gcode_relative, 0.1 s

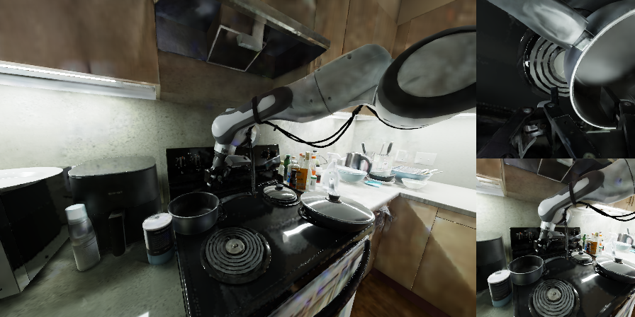R 739 309 120, 13 23 -96, -49 86 14, 49. Camera 164 464 377, 89 -42 -20, -42 -91 2

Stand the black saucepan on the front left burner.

G91 G1 X-0.4 Y0.0 Z-0.2 A0.0 B0.0 C0.0 S48.5
